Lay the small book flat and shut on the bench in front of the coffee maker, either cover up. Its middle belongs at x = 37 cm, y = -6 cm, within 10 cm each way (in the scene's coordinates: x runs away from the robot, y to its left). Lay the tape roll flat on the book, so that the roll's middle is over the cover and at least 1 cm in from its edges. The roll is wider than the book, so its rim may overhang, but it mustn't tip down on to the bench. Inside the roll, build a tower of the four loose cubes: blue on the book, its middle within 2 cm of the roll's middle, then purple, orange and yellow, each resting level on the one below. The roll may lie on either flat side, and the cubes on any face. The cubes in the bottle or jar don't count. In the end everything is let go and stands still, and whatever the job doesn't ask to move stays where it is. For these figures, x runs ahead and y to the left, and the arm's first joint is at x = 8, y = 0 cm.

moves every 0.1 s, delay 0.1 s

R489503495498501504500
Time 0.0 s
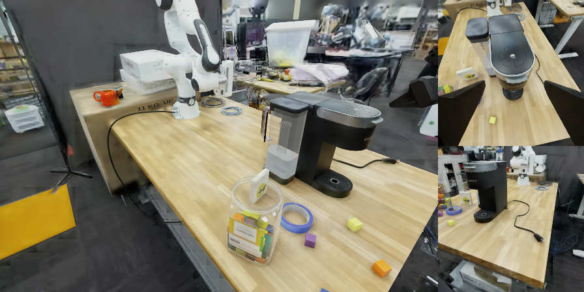C530 R614546381464564568589502546087

R479506491495502508500
R461514485490504514500
R450519482487506518500
R441524483483508520500
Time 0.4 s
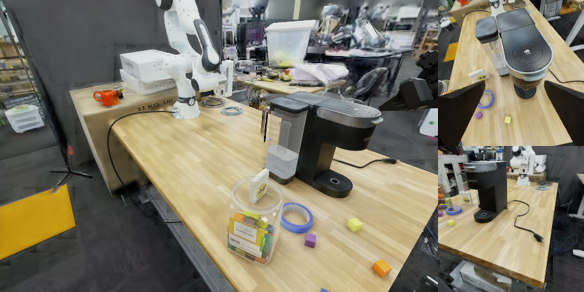C530 R600551375456565562589522540087

R441527487482510519500
R441531492481513516500
R443534497480515515500
R445536503481517513500
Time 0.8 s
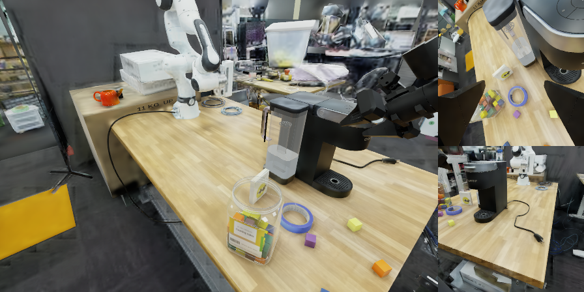C530 R577564371452570552586549514087

R447538507481518511500
R449539512481520508500
R451540515482521507500
R452542517483522506500
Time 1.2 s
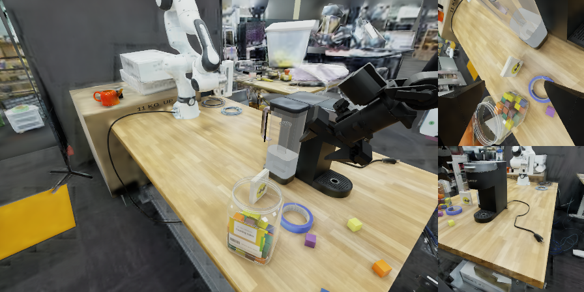C530 R556580374457578546579557477087

R453543518484522506500
R457540518486520505500
R461540518488517503500
R474530515494510502500
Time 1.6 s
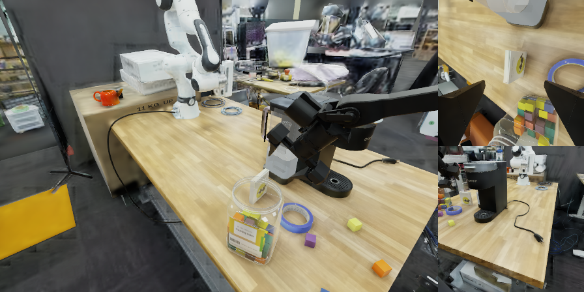C530 R541596379464584542566554448087

R485521512498505501500
R494510506
R498503502
hold
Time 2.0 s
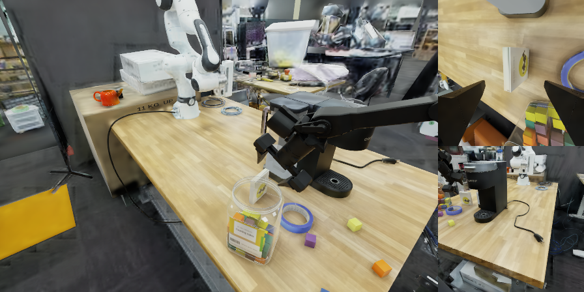C530 R535604383467585541563552442087

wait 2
R496507507
R493516513500499500500
R489527518
R486533519
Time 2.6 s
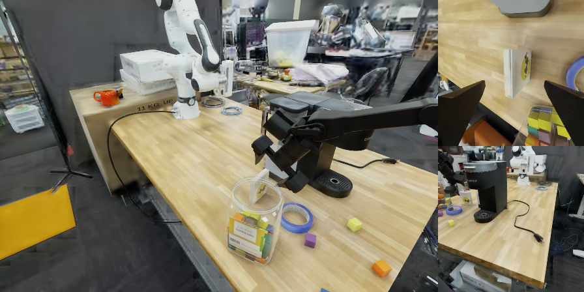C530 R534609386467585541562552442087

R489527515
R492518510
R497510503500499500479
R501505498500499500479
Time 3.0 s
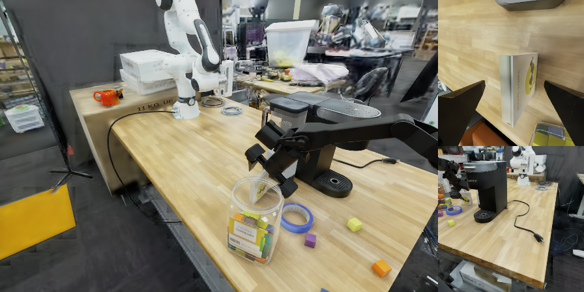C530 R530619391466585540563552442074

R506506494500500500473
R508505492500500500491
R510507491500500500470
R510506491500500500490
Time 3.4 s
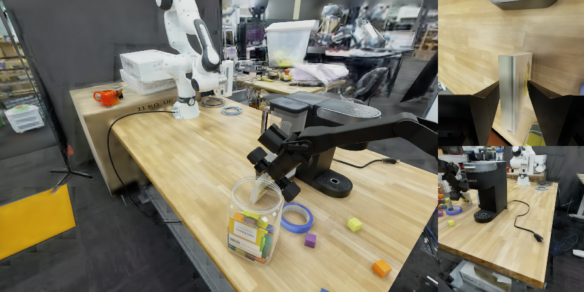C530 R532620389466585540563552443038

R507505493500500500472
R505503495500500500491
R503501498500500500491
R501502498500500500495
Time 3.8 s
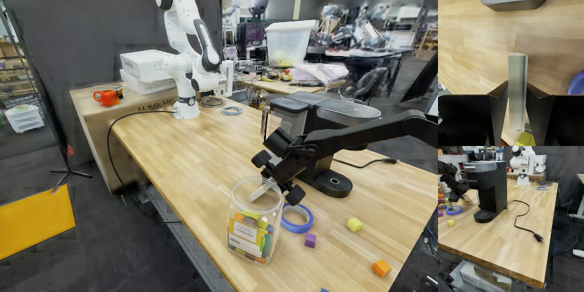C530 R535621387466585540563552443016

R500501499500500500495
R500501500500500499495
R500500500500500500504
hold
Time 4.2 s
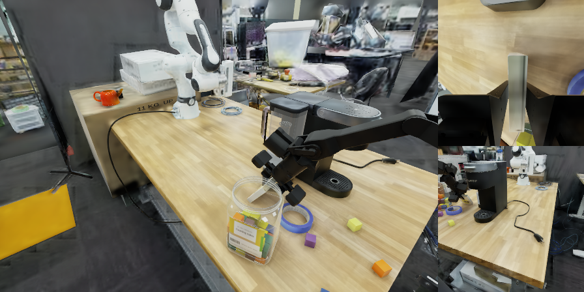C530 R535621387466585541563552443016

hold
hold
hold
R501488499
R501476499
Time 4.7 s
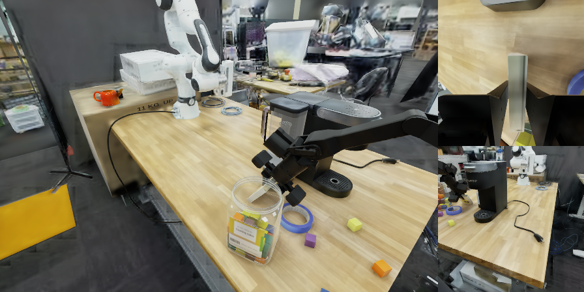C530 R535621386466585540563552443016

R518469490502500502500
R534467481504501505500
R549483473505501506500
R555495470505502507500
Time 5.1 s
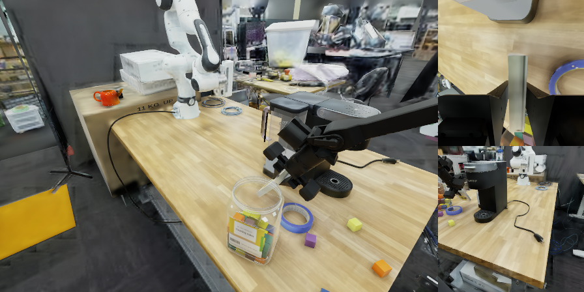C530 R544610381463583543561556444016

R559502470505502507500
R559502471505503507500
R561501476506505507500
R563501481506506506500
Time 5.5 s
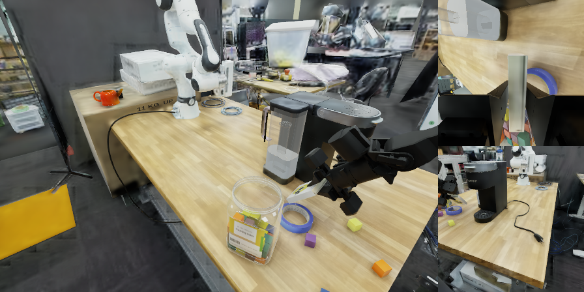C530 R571610369457575551552566446016

R565501488505509505500
R567501494505512504500
R567501501504516504500
R568501507504518503500
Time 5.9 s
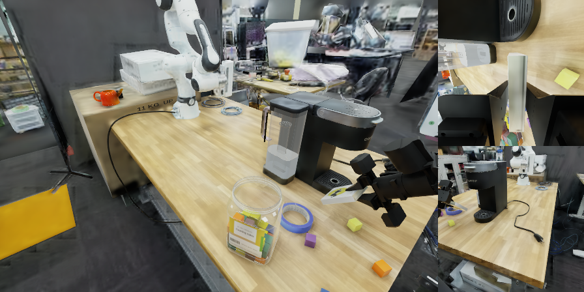C530 R594609366460569561541572445016

R566501514503521501500
R565501519503523501500
R565501523502525500500
R564501525502526500500
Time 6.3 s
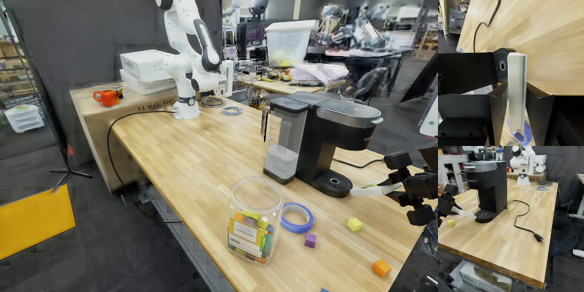C530 R620610373479566572523575438016

R558506524502524500500
R552512521502522500500
R531518512501513499500
R514521505501505500500
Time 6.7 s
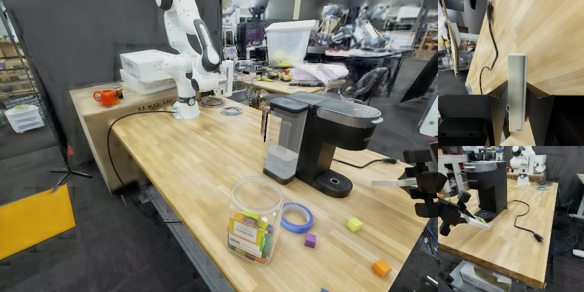C530 R642613382503564577503577436016

R503513501
R501504501
hold
hold
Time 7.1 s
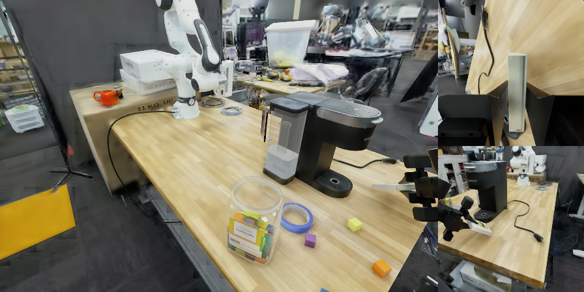C530 R644618382505564577501577436016

hold
hold
R500507500
R501515500
R500515500
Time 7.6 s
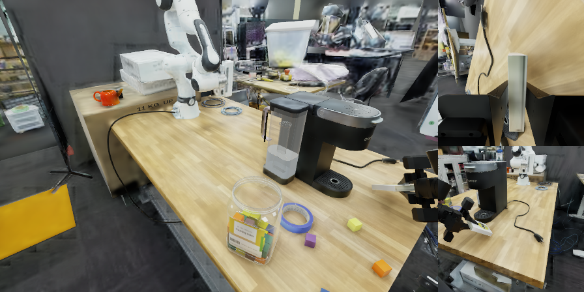C530 R644620382505564577501577436016

R500511500
R500506499500500500517
R500502498500500500517
R500500498499500500539
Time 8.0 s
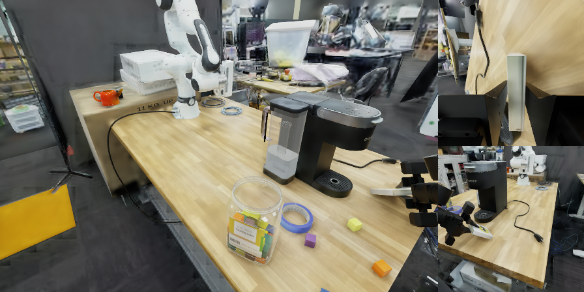C530 R644623382505563577501577437036

R500500499499500500524
R500500498500500500540
R500500498500500500523
R500500498500500500515
